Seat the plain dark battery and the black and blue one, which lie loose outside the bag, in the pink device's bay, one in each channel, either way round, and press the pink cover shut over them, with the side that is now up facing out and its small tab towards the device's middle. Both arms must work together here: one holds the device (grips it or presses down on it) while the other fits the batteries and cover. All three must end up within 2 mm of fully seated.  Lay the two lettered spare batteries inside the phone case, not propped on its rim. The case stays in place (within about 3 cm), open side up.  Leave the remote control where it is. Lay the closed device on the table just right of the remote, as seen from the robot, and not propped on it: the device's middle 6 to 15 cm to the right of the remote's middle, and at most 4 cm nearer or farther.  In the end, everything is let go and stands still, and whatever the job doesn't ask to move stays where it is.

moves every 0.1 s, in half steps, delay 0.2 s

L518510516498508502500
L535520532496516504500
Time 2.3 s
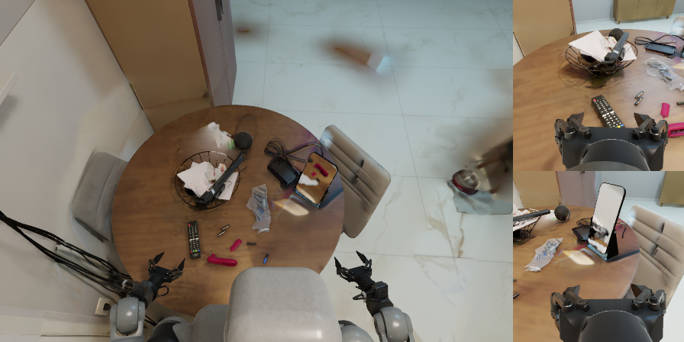C560 R579788322478556580597500526090e595722172 L415789320521559578596501473090e412746178

L546528543494520503476
L545532545494520503476e411506565
L547532545496520502483e408498573
L531524525496514502500
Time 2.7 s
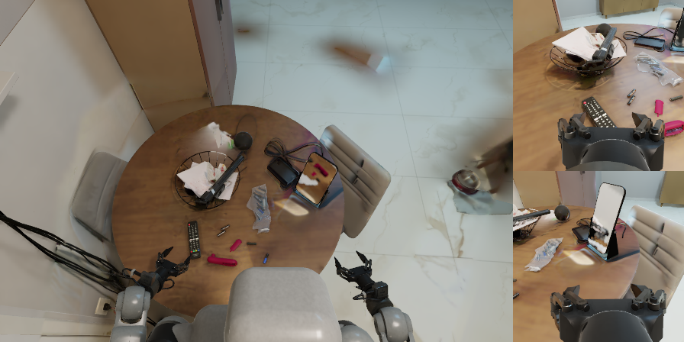C560 R579788322478556580597500526090e595722172 L423794328529562573592503461070e402748186

L531526527496514502475
L540532536494518501475
L544536543494520503483e426494593
L527524529498514502500e439478564
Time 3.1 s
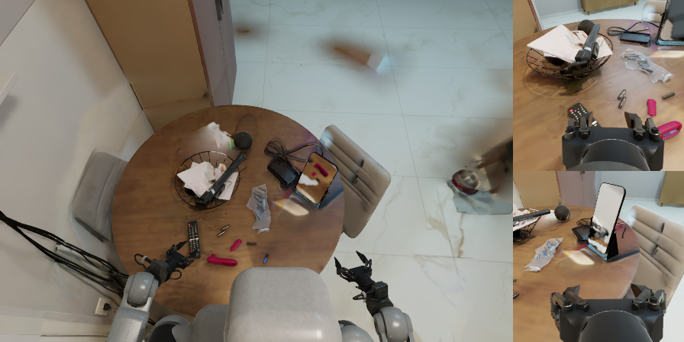C560 R579788322478556580597500526090e595722172 L431800335537565567587502450046e389748199

L526530525498516502482
L537540532496518502483
L542542543496520504488
L527528527496514502500e464486571
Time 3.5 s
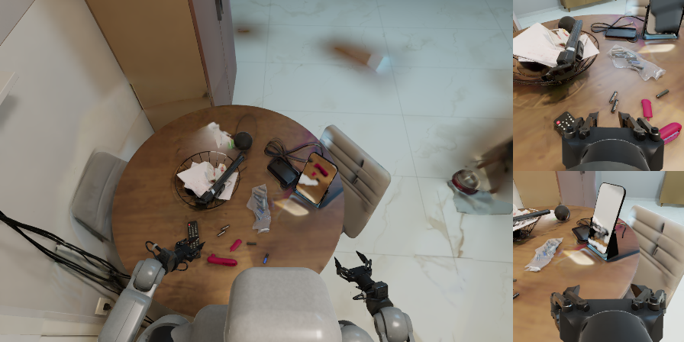C560 R579788322478556580597500526090e595722172 L438806342544567560580502440028e378747214

L522532524496514502500e467482569
L529546529498520502500
L529548531498518502500
L520538524496512502500
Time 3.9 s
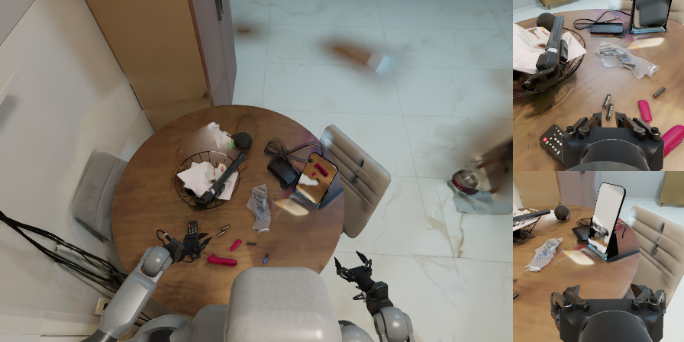C560 R579788322478556580597500526090e595722172 L446813348551568553571502430025e373747228

L514532518498510500500e498504542
L509532513500510500500e496500534
L503532506498508500500
L503524506498506500500
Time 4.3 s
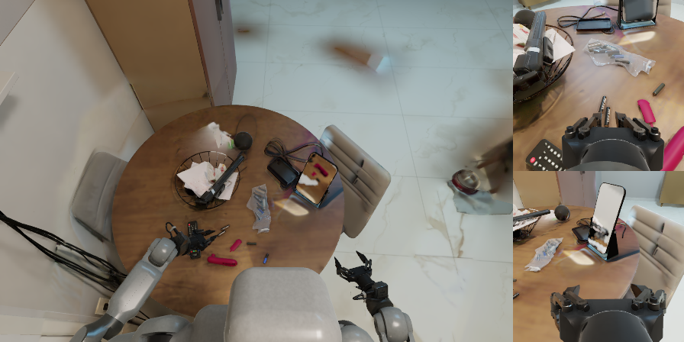C560 R579788322478556580597500526090e595722172 L449820351555569547565501424025e374750237

L503520506498506500500
L503516506
L502514504500504500500
L504512502e496496516
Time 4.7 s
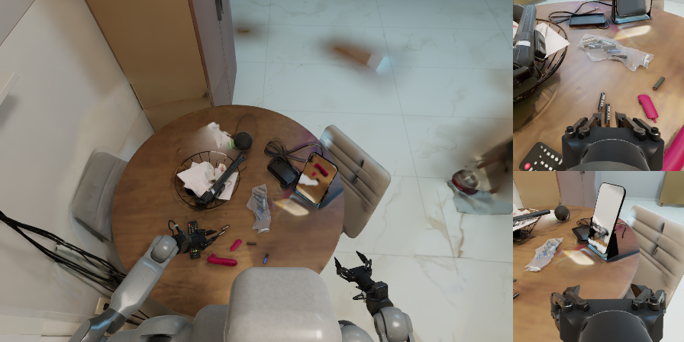C560 R579788322478556580597500526090e595722172 L450824353557569545562500421025e374751241

L504512504500502500500e496496516
L502514504500504502500
L500510502
L500504502
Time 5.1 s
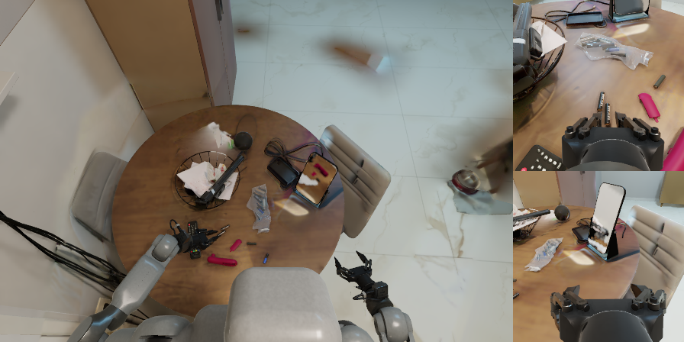C560 R579788322478556580597500526090e595722172 L451826353558569543559501419025e374751243

hold
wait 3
L504506502498502498500
L504508502
L502510504500502500500
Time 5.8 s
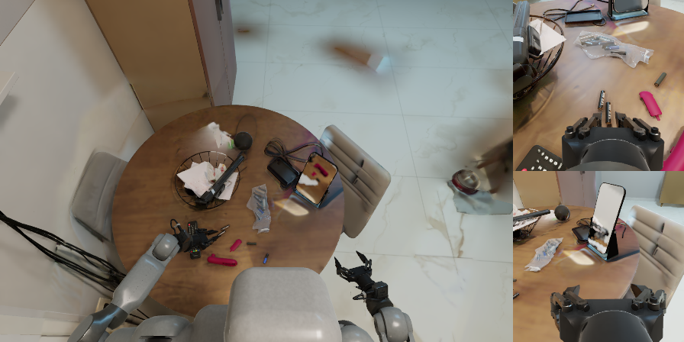C560 R579788322478556580597500526090e595722172 L451827353559569542558500419025e374752244

L500510502
L500510500
L500512500
L500512500
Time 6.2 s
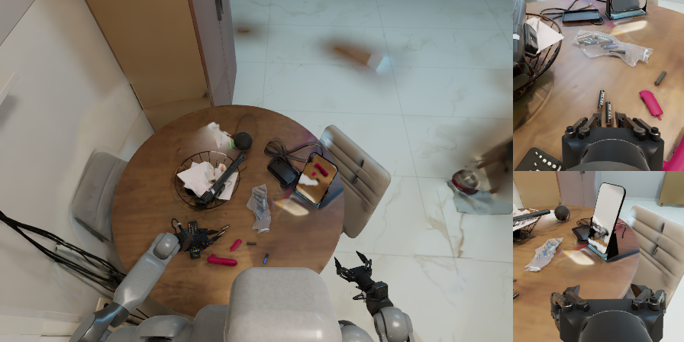C560 R579788322478556580597500526090e595722172 L451828354559569541558500418025e375753245

L498510500
L498508500
L500508500
L500510500
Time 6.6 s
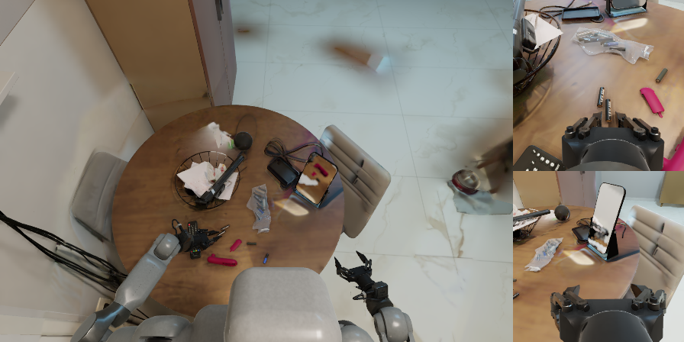C560 R579788322478556580597500526090e595722172 L451830354559569541557500418025e375753245

L500500500
L500500500
hold
hold
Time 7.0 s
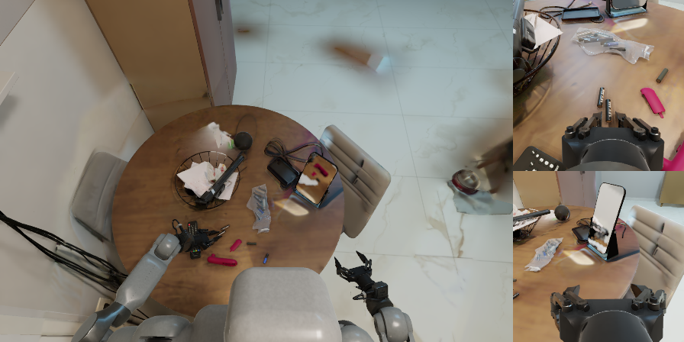C560 R579788322478556580597500526090e595722172 L452831354559569542558500418025e376754245

L500502500500500500476
L502502500500500500476
L502502500500500500486
L500502500500500500492
